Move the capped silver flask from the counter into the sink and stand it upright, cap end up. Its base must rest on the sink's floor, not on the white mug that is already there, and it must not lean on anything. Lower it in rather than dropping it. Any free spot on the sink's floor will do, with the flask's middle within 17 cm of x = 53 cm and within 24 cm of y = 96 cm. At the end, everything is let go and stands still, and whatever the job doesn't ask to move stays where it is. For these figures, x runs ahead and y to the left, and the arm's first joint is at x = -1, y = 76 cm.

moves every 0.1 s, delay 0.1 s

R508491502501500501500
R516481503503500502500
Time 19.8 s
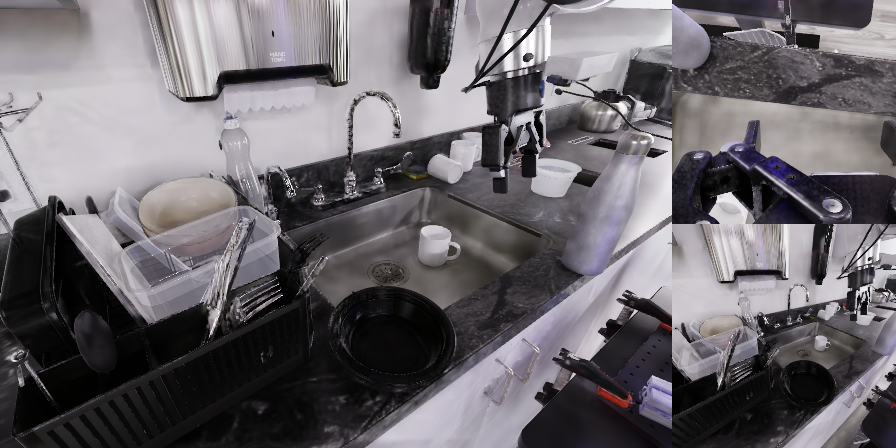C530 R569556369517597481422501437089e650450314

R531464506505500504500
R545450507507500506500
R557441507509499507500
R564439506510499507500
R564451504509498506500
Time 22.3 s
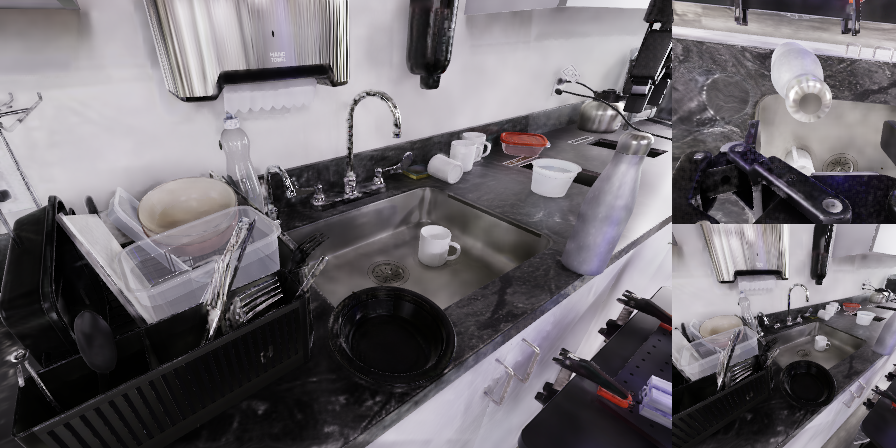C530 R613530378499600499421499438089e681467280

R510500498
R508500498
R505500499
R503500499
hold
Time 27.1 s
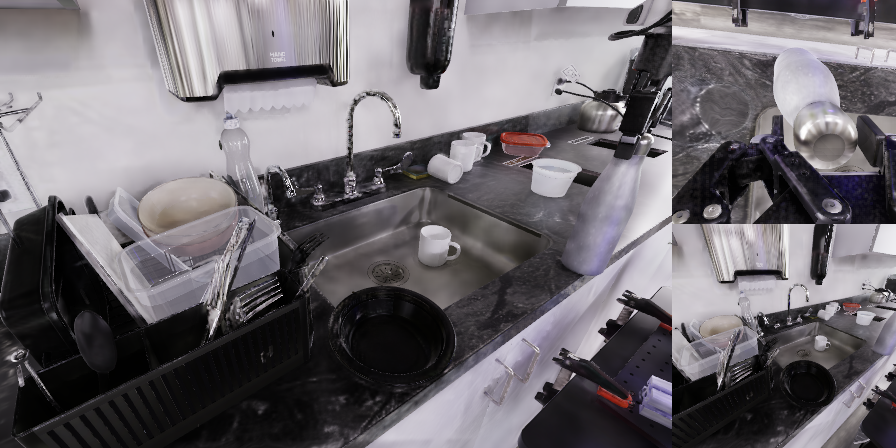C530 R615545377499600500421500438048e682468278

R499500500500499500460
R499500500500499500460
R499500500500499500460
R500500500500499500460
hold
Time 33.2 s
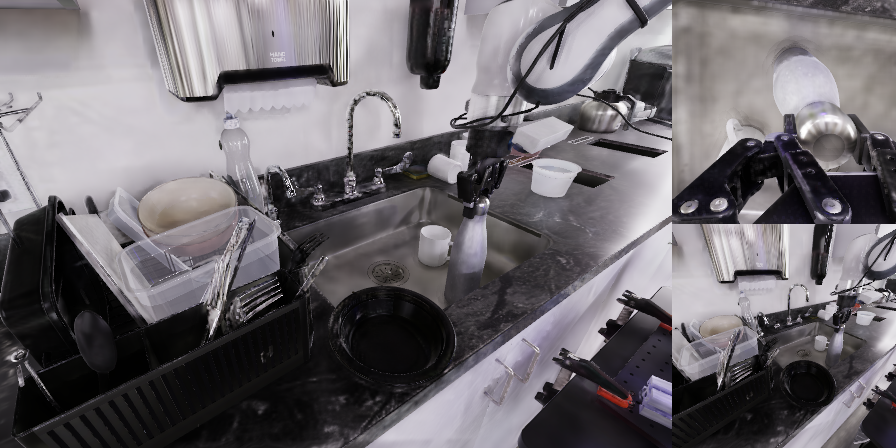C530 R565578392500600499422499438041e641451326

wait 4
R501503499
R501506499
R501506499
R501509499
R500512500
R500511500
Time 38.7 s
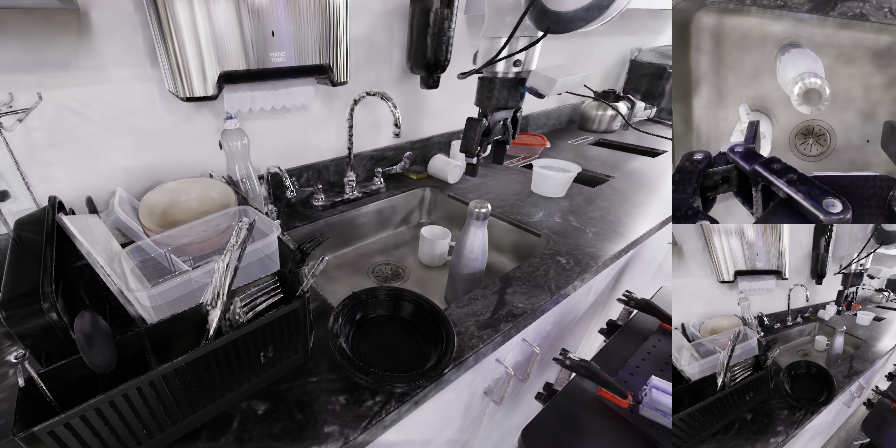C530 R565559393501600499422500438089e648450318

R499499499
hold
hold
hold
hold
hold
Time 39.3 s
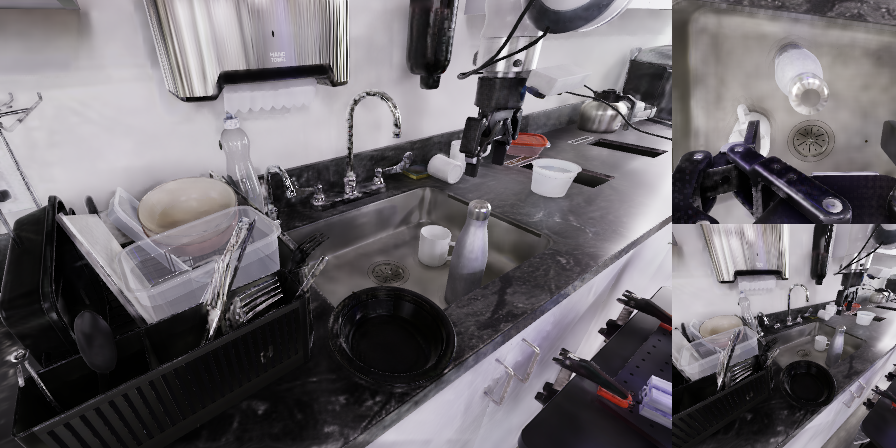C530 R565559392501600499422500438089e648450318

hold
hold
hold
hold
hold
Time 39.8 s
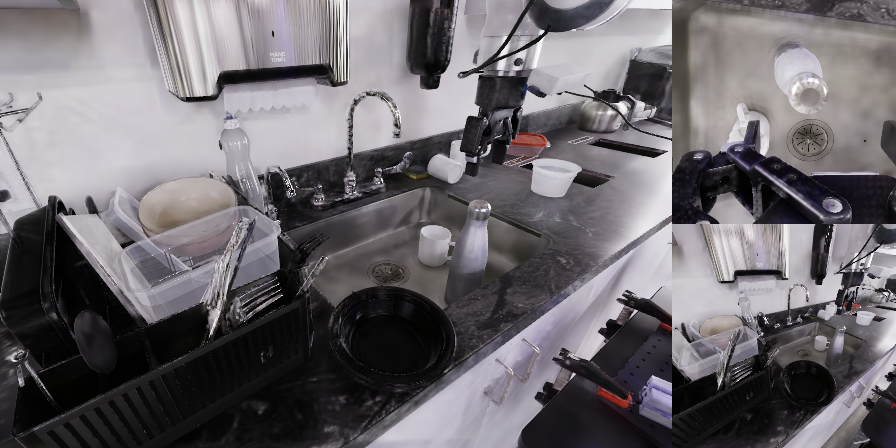C530 R565558392500600499422500437089e648450318

hold
hold
hold
hold
hold
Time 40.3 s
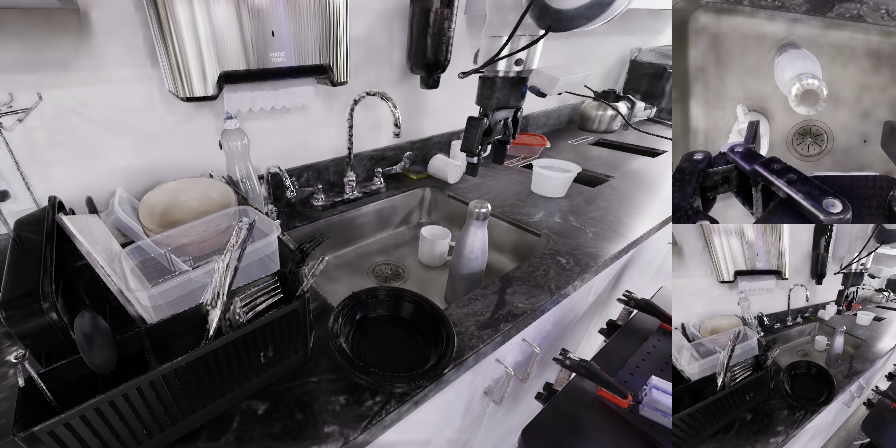C530 R565558392500600499422500437089e649450318

done
